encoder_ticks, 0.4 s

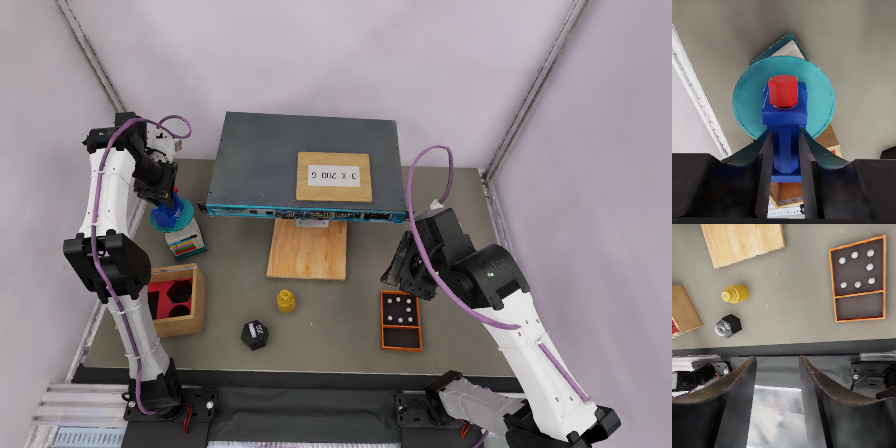R joints 32 63 86 -78 4 49, 189 -175 301, 51 24 -83, -22 -89 -39, 39. L joints 10 124 134 -82 7 18, 439 377 203, 31 -7 -95, -15 -99 2, 22. Camera -140 -46 964, 57 -1 -82, 2 -100 3
2407,2769,3026,1164,2096,2607,39,2160,3461,3576,1114,2124,2247,22

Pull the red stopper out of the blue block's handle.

2394,2781,2995,1312,1913,2230,38,2214,3081,3193,1204,2295,2411,0
